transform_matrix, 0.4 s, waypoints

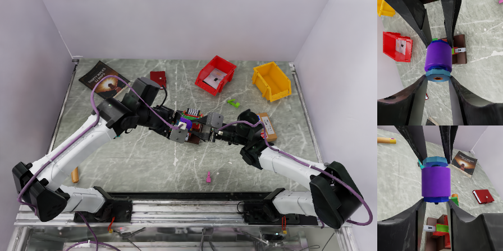R 242 -5 221, 24 97 -1, 89 -22 40, 33. L 236 51 257, 20 -74 -65, -74 32 -59, 33. Camera -200 28 953, 52 -3 -85, 0 -100 3
right matrix: -0.386 0.891 0.239 0.242 0.105 -0.215 0.971 -0.005 0.916 0.400 -0.011 0.221; gripper: 0.033
left matrix: -0.642 -0.740 0.199 0.236 -0.597 0.320 -0.736 0.051 0.481 -0.591 -0.647 0.257; gripper: 0.033

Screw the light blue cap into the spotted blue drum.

right gripper: 0.000
left matrix: -0.886 -0.403 0.230 0.234 -0.424 0.501 -0.754 0.050 0.189 -0.766 -0.615 0.250; gripper: 0.029
